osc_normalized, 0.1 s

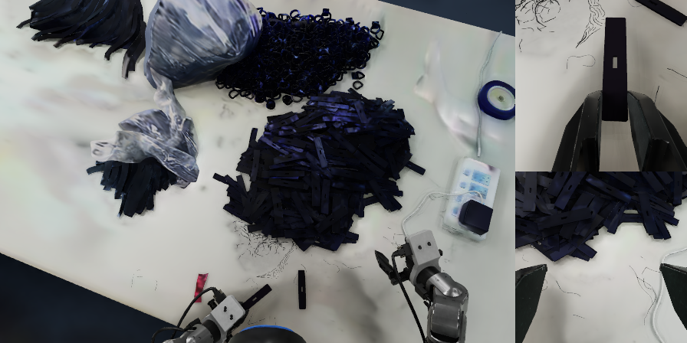R 290 -281 157, 72 29 -63, 35 -94 -2, 82. L 173 55 45, 50 -59 -63, -76 -65 0, 18. Camera 67 25 993, 44 0 -90, 1 -100 1

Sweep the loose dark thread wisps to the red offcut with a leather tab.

[0.000, 0.000, 0.000, 0.000, 0.000, 0.000, -1.00, -0.045, -0.032, -0.003, -0.003, 0.002, -0.101, 0.69]
